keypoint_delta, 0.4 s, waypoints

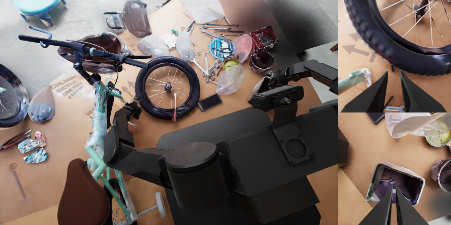R 593 903 461, -24 97 4, 21 1 98, 6. L -194 1009 360, 24 81 53, 88 4 -46, 29. Camera 1075, 0 95 31, 100 0 0

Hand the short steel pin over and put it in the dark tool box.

R511501502509502509507502496 L499505498503502495495501501
